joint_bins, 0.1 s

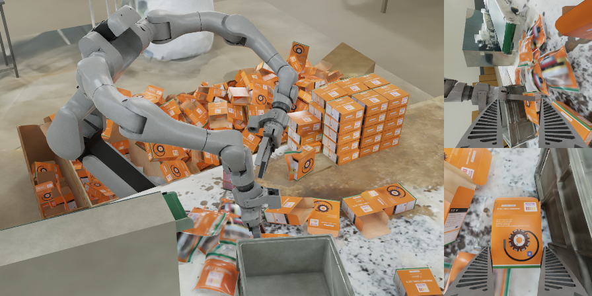R joints 46 -46 -117 -77 118 -53 -18, 605 -257 53, 24 7 -97, 29 -96 0, 102. L joints -43 36 127 -65 33 -52 34, 526 -44 185, -1 -91 -42, 2 42 -91, 80. Camera 908 -1462 1270, -28 78 -56, 94 34 0

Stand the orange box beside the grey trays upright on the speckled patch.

128 128 128 128 128 128 128 206 128 128 128 128 128 128 128 173
